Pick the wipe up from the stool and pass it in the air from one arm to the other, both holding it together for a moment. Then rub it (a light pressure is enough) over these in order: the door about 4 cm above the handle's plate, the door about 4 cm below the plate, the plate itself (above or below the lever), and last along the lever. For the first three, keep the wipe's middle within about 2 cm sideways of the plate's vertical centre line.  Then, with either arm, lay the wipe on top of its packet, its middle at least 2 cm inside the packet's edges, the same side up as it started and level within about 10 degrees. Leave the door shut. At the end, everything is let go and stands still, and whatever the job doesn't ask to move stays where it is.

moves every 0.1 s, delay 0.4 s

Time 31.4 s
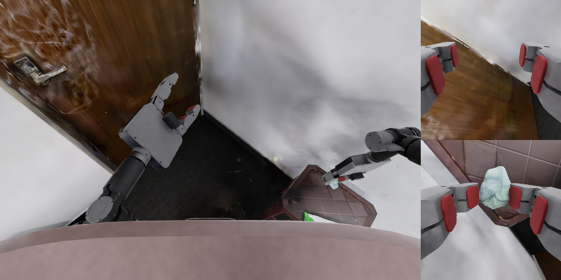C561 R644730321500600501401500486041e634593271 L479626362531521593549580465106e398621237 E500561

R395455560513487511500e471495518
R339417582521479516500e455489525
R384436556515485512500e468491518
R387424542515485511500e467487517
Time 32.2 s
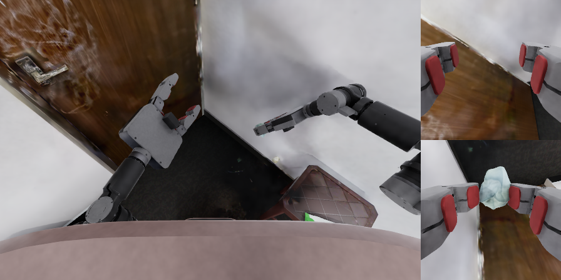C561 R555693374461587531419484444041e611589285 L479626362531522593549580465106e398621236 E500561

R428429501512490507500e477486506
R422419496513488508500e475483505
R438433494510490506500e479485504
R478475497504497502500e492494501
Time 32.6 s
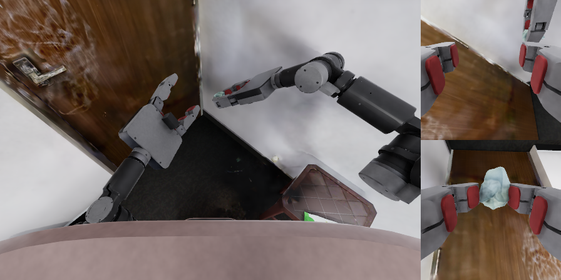C561 R508654385441571539436488424041e597582290 L479626362531522593549580465106e398621237 E500561

R496496500
hold
hold
hold
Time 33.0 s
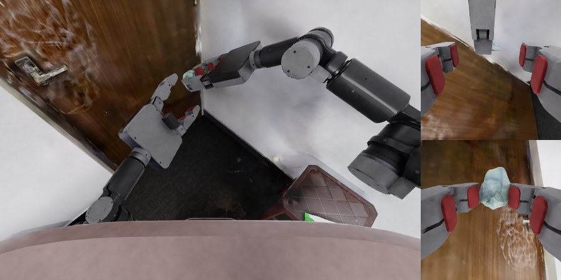C561 R483628384430560540447495415041e588576293 L479626362531522593549580465106e398621236 E500561

hold
L502502506e500499505
L507505520501501500500e504498516
L509507536e509496527
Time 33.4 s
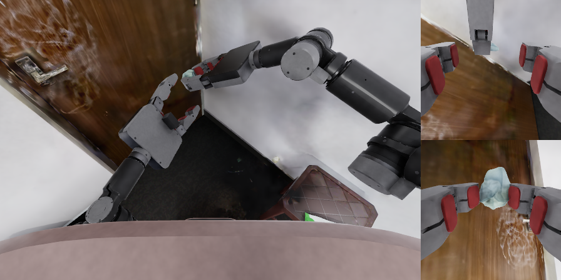C561 R483628384430560540447495415041e588576293 L479626362531522593549580465106e398620237 E500561

L507508545e513493533
L505506543500499500500e513492532
L502503529e509494522
L501500512e504497509
L500498502
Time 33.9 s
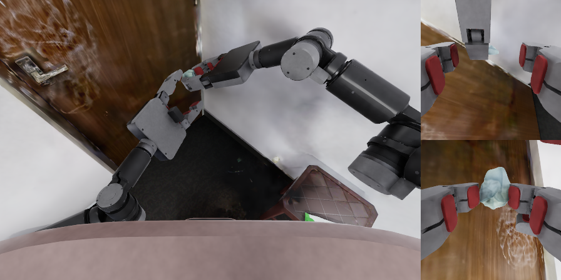C561 R483628384430560540447495415041e588576293 L482629372532521592549580465106e400619243 E500561

L500500500
hold
hold
L500501500500500500482
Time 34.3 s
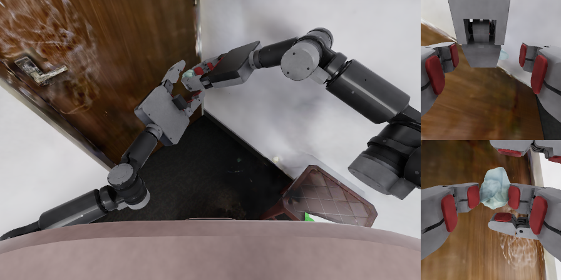C561 R483628384430560540447495415041e588576293 L483630382531521593549580466106e403617251 E500561

L499502500500500500482
L498502500
L499501500500500500476e507502492
L500500500500500500479e508502493
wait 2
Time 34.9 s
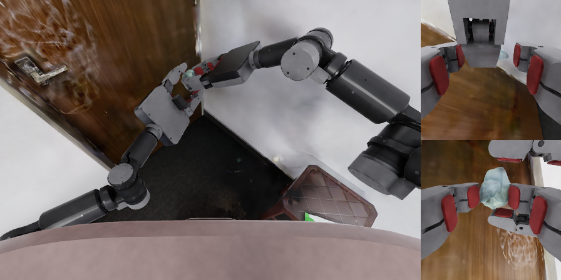C561 R483629384430560540447495415041e588576293 L483630382531521593549580465088e403617251 E500561

hold
hold
hold
hold
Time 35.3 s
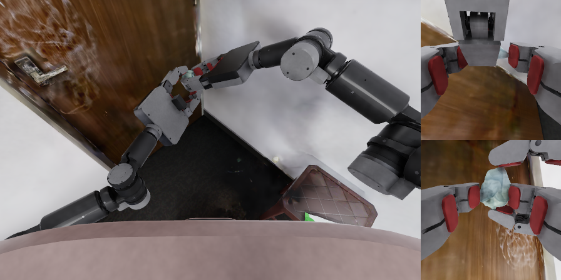C561 R483629383430560540448495415041e588576293 L482631382531521593549580465064e404618249 E500561

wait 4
R501500500500500500537
R501500500500500500537
R500500500500500500511
hold
R500500499500500500505
hold
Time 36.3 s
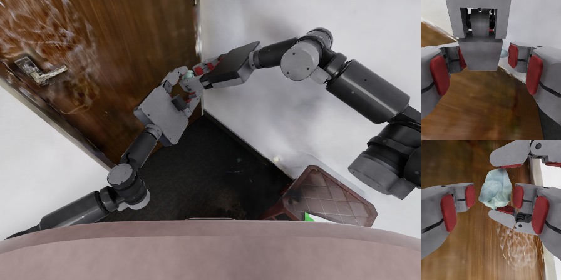C561 R483629383430560540447495415069e588576293 L482631382531521593549580465065e404618249 E500561

hold
hold
hold
hold
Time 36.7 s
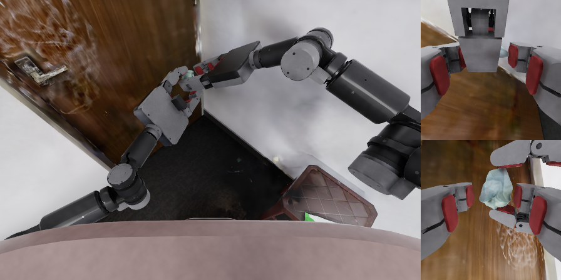C561 R483629384430560540447495415074e589576293 L482631382531521593549580465065e404618249 E500561

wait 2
R501499500e501500500
R504496498e505502500
R508492496499500501500e511505499
R513488493e516507499
R517485490500500502500e521509498
R520484488e524511496
R524484485e524510496
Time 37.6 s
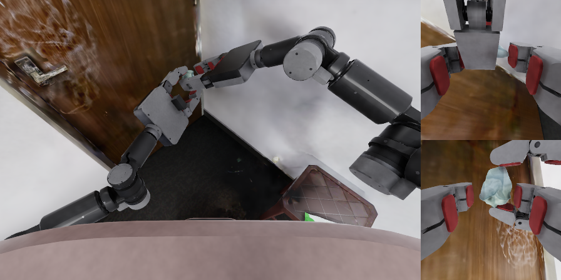C561 R484627383430560540447495415074e590577292 L482631382531521593549580465065e404618249 E500561

R525483482e525509495
R526485480e526508494
R526486478e526507493
R525488478500500499500e524506493
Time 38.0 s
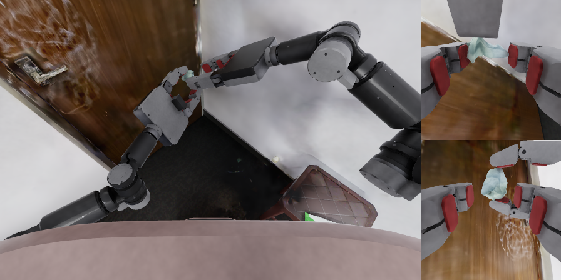C561 R492621378429558539448494415074e599581291 L482631382531521593549580465065e404618249 E500561

R523490480e520504494
R519492482501500498500e517503494
R515495486e513502495
R509497492e508502497
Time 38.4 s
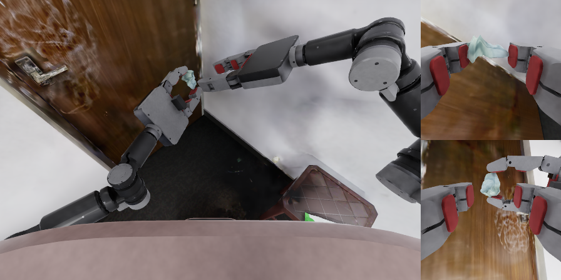C561 R502614369429559540447494415074e609584289 L482631382531521593549580465065e404618249 E500561

R504499497e504501498
hold
hold
hold
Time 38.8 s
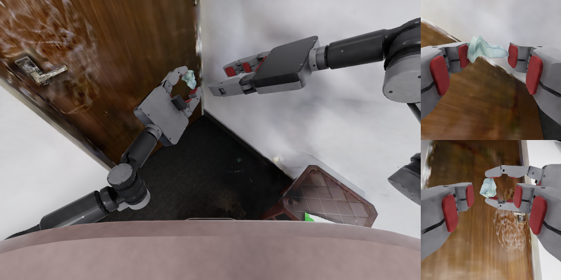C561 R509611362430560540447495415074e615585287 L482631382531521593549580465065e404618249 E500561

hold
L494499503499498499500e501500501
L476493511499493496500e501499502
L453486520500486491500e500499502
L430480526501480487500e500499503
L412475526502475484500e500498504
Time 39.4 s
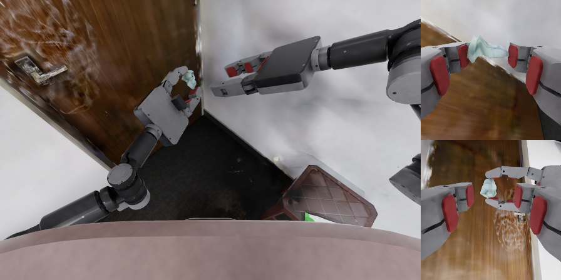C561 R510611362430560540447495415074e616585286 L482631382531521593549580465065e404618249 E500561

L397472520503471481500e501498505
L389469511505470478500e500498505
L384469501508469477500e500498505
L384472489510468477500e500498505
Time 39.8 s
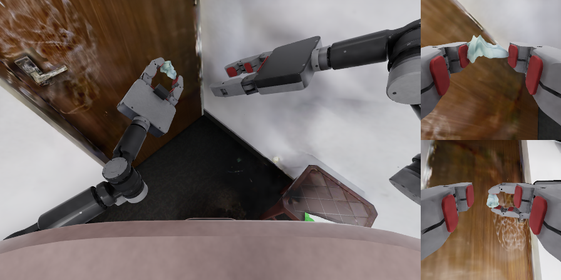C561 R510611362430560540447495415074e616585286 L459626391511519598568570479065e404618250 E500561

L390475477512469478500e500498505
L402478469513472480500e500498504
L416482465512475483500e501498504
L433487466511479486500e501498504
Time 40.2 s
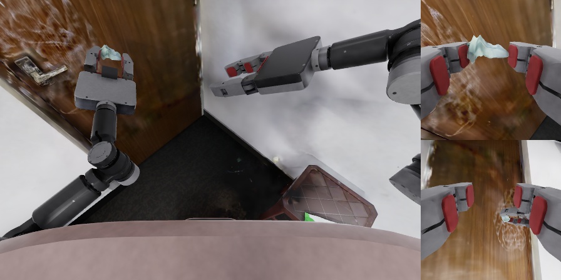C561 R510611362430560540447495415074e616585286 L410613394471514595588543521065e404617252 E500561

L453491473509485490500e500499503
L473495484505491494500e500499501
L490498494502497498500e501500501
hold
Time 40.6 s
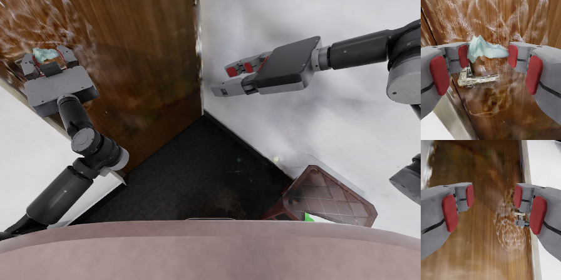C561 R510611362430560540447495415074e616585286 L370605382439511578579511561065e405616254 E500561

hold
hold
hold
L494501508e497498505
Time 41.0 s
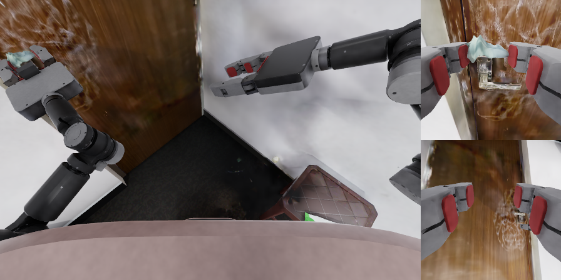C561 R510611362430560540447495415074e616585286 L360602376431511572572500569065e405615255 E500561

L481500521e489494514
L477499522e487493516
L487498510e493496508
L497499502
hold
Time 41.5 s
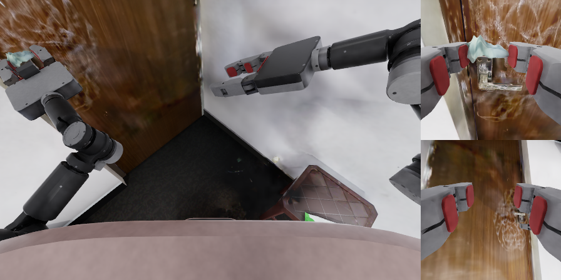C561 R510611362430560540447495415074e616585286 L358603379431511572572500569065e404615255 E500561

hold
hold
L500500501
L499500501
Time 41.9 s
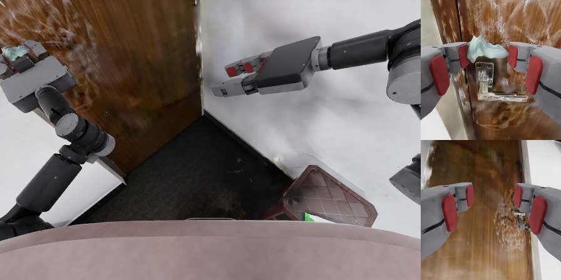C561 R510611362430560540447495415074e616585286 L353602383431511571572500569065e401614258 E500561

hold
hold
L499500501
hold
L499500501
hold
L499500501
hold
L499500501
L499500502
hold
hold
L499500501
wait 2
L499500501
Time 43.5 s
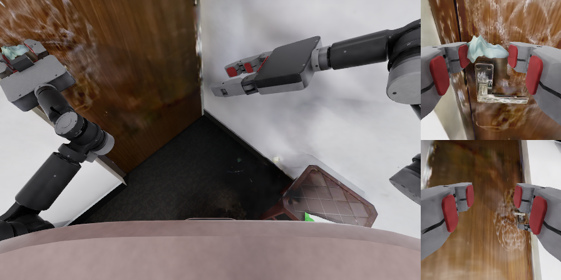C561 R510611362430560540447495415074e616585286 L353602384431511572572500569065e400613259 E500561

hold
L499500501
hold
L499500501
hold
L499500501
